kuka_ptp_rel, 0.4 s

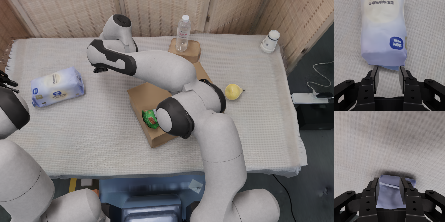R joints 15 56 26 -70 8 136 47, 651 247 117, -2 49 -87, -93 -32 -16, 30. L joints 23 29 19 -101 -36 112 85, 526 570 153, 14 -42 -90, -94 -33 1, 30. Camera -17 -47 1121, 40 -2 -92, -2 -100 2

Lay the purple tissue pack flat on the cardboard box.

R: PTP_REL {A1 1.50, A2 2.35, A3 -0.24, A4 3.24, A5 -0.23, A6 -0.22, A7 0.27}
R: GRIP(30.0)
L: PTP_REL {A1 0.40, A2 2.13, A3 -0.07, A4 2.03, A5 -0.52, A6 -0.12, A7 0.29}
L: GRIP(30.3)
